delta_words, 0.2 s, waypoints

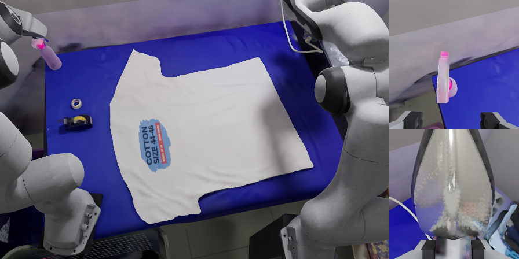R 481 849 930, 43 87 25, 82 -25 -52, 29. L -593 908 804, 9 94 33, 99 -4 -15, 54. Camera 1154, 2 90 43, 100 -2 0

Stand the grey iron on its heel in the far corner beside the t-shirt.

R left 42 down 17 away 38 tipaway 9 cw 7 tipright 6 close 29 L down 1 away 1 tipleft 1 open 1
